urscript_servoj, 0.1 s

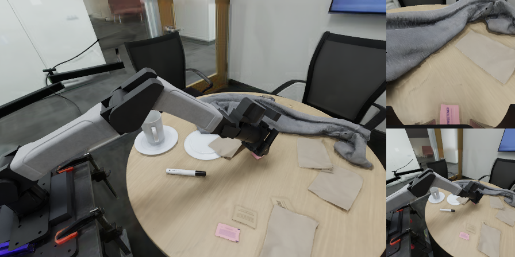R joints -9 163 121 4 -5 -5, 656 -95 37, 80 -4 -60, -4 -100 1, 51. Camera 239 -413 535, 35 70 -62, 86 -50 -8
servoj([-0.1624, 2.8395, 2.1200, 0.0651, -0.0913, -0.0813])
rq_move(79)

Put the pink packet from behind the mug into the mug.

servoj([-0.1561, 2.8966, 2.1371, 0.0720, -0.0892, -0.0739])
